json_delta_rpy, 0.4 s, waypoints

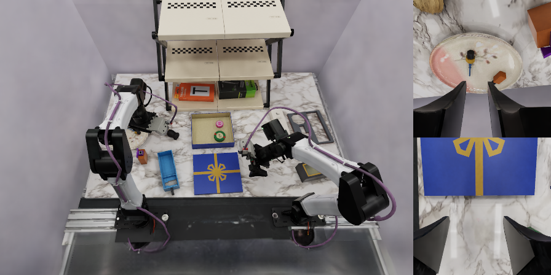R 189 -124 69, -4 67 -74, 100 5 0, 69. L 357 337 111, 6 1 -100, -95 30 -6, 27. Camera -179 54 929, 51 -1 -86, -1 -100 0

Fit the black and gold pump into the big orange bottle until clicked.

{"right": {"position": {"x": 0.0, "y": 0.0, "z": -0.1}, "rotation": {"roll": 0.0, "pitch": -0.1, "yaw": 0.1}, "grip": 0.84}, "left": {"position": {"x": 21.8, "y": 12.6, "z": -44.0}, "rotation": {"roll": 13.8, "pitch": -1.3, "yaw": -5.1}}}
